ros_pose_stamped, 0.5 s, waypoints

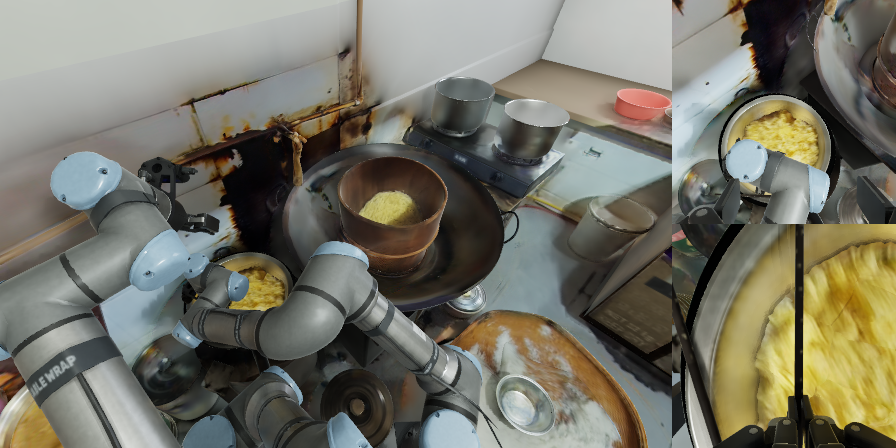R 419 378 740, 0 -1 -100, 97 -25 0, 7. L 369 293 1245, 50 2 -87, -3 -100 -4, 88. Camera -101 -38 1747, 69 1 -72, -1 -100 -3
right_pose: {position: {x: 0.4193, y: 0.3781, z: 0.7400}, orientation: {x: 0.790, y: 0.613, z: -0.005, w: 0.002}}
right_gripper: {position: 0.0067}
left_pose: {position: {x: 0.3688, y: 0.2933, z: 1.2447}, orientation: {x: -0.966, y: 0.017, z: -0.258, w: 0.014}}
left_gripper: {position: 0.0876}

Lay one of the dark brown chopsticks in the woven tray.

right_pose: {position: {x: 0.4098, y: 0.3464, z: 0.8169}, orientation: {x: 0.792, y: 0.610, z: -0.003, w: 0.000}}
right_gripper: {position: 0.0002}
